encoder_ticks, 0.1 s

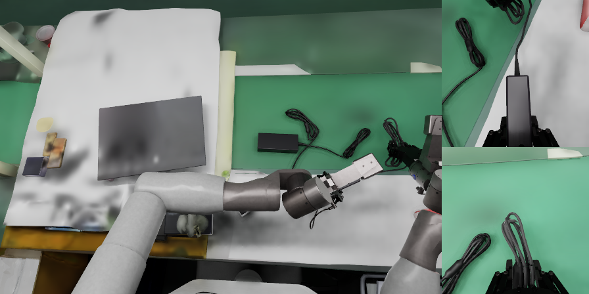R joints -3 15 27 -102 -9 54 32, 460 -451 26, 70 -7 -71, -10 -99 0, 29. L joints -58 -5 90 -86 -90 49 41, 322 -245 47, 24 -51 -82, -90 -43 0, 32. Camera 148 -1 832, 35 11 -93, 4 -99 -10
2011,2220,2352,889,1940,2667,2408,29,1383,1995,3070,1066,1018,2609,2514,32

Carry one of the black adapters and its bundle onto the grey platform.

2011,2219,2350,887,1939,2668,2408,0,1381,1994,3067,1064,1020,2607,2514,0
